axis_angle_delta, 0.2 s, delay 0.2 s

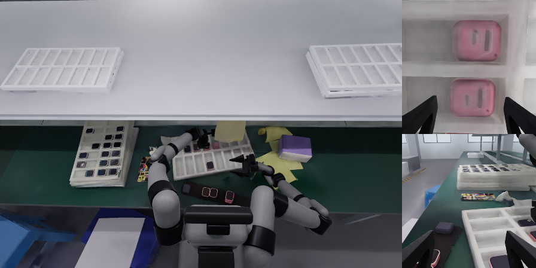R 337 -102 173, 1 100 5, 100 -1 -1, 62. L 536 33 55, 5 -34 -94, -99 -17 1, 59. Camera -109 26 1220, 52 3 -85, 2 -100 -3

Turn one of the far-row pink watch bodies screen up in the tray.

right position: 0.0 0.0 0.0; rotation: -0.52 0.81 0.28 0.1; gripper: 6.4
left position: 0.1 0.0 -0.8; rotation: -0.26 -0.70 0.67 0.5; gripper: 6.0
